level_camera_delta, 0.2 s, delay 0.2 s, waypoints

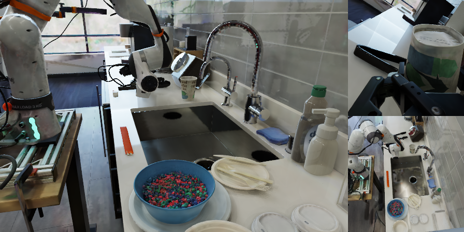R -173 298 1329, -22 11 97, 82 -51 25, 70. Camera 403, 0 37 93, 100 0 0

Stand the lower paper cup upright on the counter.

R530480440538484409499
